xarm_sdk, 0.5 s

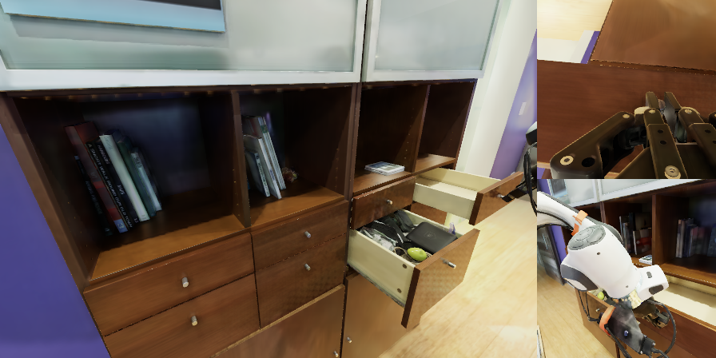R 441 -394 -67, 51 -4 -86, -15 98 -14, 13. Camera 55 626 309, 89 -29 -34, -33 -94 -6
arm.set_servo_cartesian([441.2, -394.4, -66.7, -170.9, 29.5, -166.8])
arm.set_gripper_position(121)

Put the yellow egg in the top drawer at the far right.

arm.set_servo_cartesian([433.4, -391.8, -56.7, -171.1, 29.5, -166.2])
arm.set_gripper_position(559)
